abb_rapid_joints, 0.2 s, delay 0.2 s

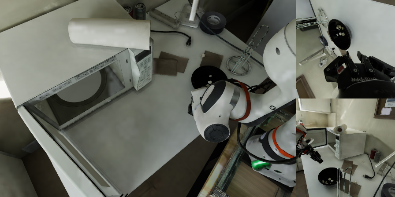R joints 5 1 11 -164 -93 135 96, 352 -27 104, 39 -61 -69, 4 76 -65, 40. Camera 277 420 864, 28 -35 -89, -79 -61 0
MoveAbsJ [4.9,1.2,11.5,-164.4,-92.8,134.7,96.2], vmax, fine, tool0;
g_MoveTo 39.7;

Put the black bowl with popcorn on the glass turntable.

MoveAbsJ [3.6,4.7,10.0,-163.3,-97.4,133.1,99.1], vmax, fine, tool0;
g_MoveTo 40.4;
